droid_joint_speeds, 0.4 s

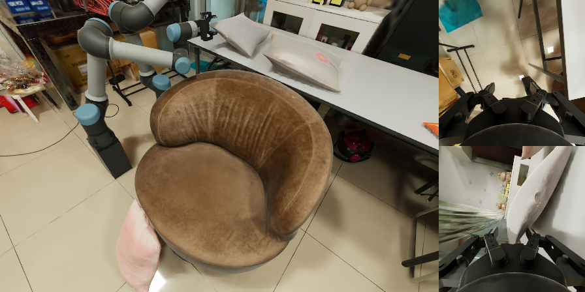R joints -127 -68 81 -192 -58 78, 247 507 884, 10 99 -2, 19 -4 -98, 66. L joints -89 -100 72 -61 -90 17, -139 616 842, -1 0 -100, 96 -28 -1, 85. Camera 1063 -428 1229, -40 53 -74, 75 66 6

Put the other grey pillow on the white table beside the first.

[-0.13, -0.17, 0.27, -0.08, 0.13, -0.02, 0.06, 0.00, 0.00, 0.00, 0.00, 0.00, 0.00, 0.00]
